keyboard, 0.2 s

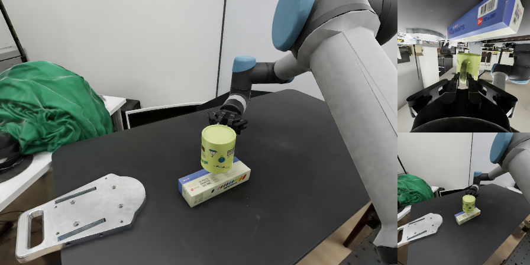R 75 325 522, -37 -3 -93, 93 5 -37, 16. Camera 475, 2 54 84, 100 -4 0

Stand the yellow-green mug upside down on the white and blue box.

> d1 f7 w2 x16
